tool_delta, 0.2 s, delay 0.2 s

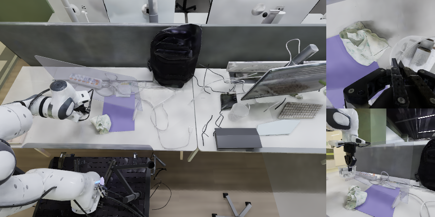R -528 906 417, -14 99 4, -94 -15 30, 5. Camera 1106, -1 90 44, 100 1 0

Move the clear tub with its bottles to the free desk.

R529562514499500493496
